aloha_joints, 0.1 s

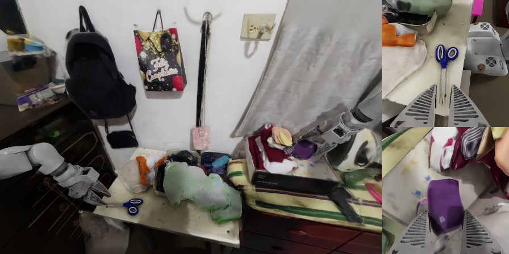R joints 5 -66 -44 -47 -29 58 61, 596 -531 257, 36 13 -93, 75 55 37, 80. L joints -2 72 85 -60 -18 -24 -61, 436 427 68, 3 -38 -92, -100 -1 -3, 33. Base. Camera 55 27 766, 81 0 -59, 0 -100 0
[-0.027, 1.256, 1.477, -1.054, -0.321, -0.410, -1.061, 0.27, 0.090, -1.150, -0.760, -0.828, -0.499, 1.010, 1.063, 0.66, 0.000, 0.000, 0.000]

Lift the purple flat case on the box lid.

[-0.027, 1.256, 1.477, -1.054, -0.321, -0.410, -1.061, 0.29, 0.126, -1.114, -0.771, -0.786, -0.521, 1.018, 1.064, 0.60, 0.000, 0.000, 0.000]
